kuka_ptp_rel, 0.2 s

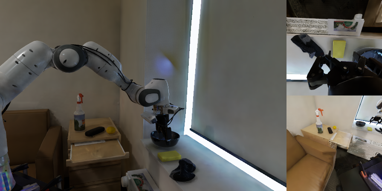R joints -35 46 -3 -82 3 135 4, 603 -462 141, 10 -9 -99, 70 72 1, 89. Camera -345 -807 554, 88 45 -16, 46 -89 3

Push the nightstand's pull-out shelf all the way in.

PTP_REL {A1 0.16, A2 0.03, A3 -0.21, A4 0.02, A5 0.19, A6 0.03, A7 -0.09}
GRIP(89.4)
